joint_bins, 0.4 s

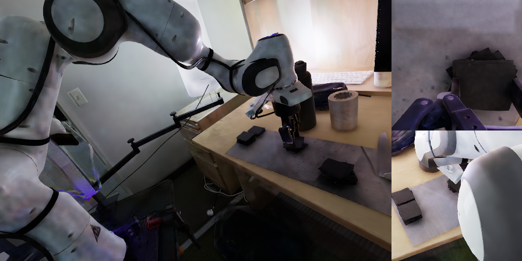R joints 17 46 -6 -94 5 140 55, 668 146 27, 0 -1 -100, 73 68 0, 54. Camera 387 -373 457, -1 91 -42, 91 -17 -38

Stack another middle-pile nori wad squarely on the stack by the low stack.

127 107 140 110 115 127 78 41
